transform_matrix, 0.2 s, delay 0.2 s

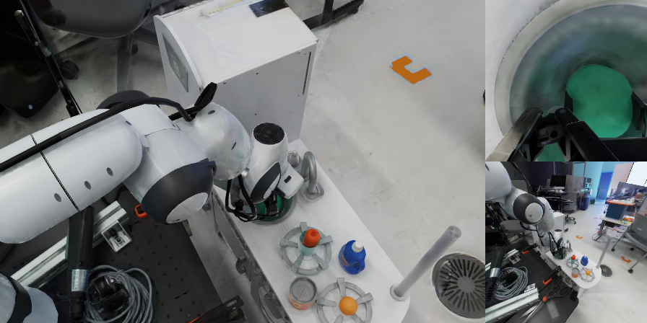R 599 179 -31, 5 -2 -100, 37 93 0, 52. Camera 272 -329 1133, 23 48 -84, 90 -43 0
matrix: -0.929 0.367 0.051 0.599 0.367 0.930 -0.016 0.179 -0.053 0.004 -0.999 -0.031; gripper: 0.052

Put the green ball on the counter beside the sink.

matrix: -0.929 0.367 0.047 0.593 0.367 0.930 -0.020 0.176 -0.051 -0.001 -0.999 -0.023; gripper: 0.011
